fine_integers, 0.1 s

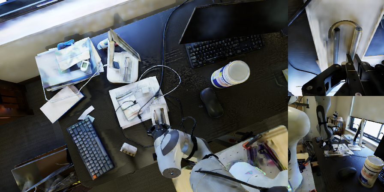R 413 290 32, 49 -11 -86, 21 98 -1, 10. Camera 498 333 1048, 8 -3 -100, -39 -92 0
41307,29046,3238,2678,26033,-854,965

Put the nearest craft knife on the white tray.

40939,29226,3247,2693,26030,-725,2245
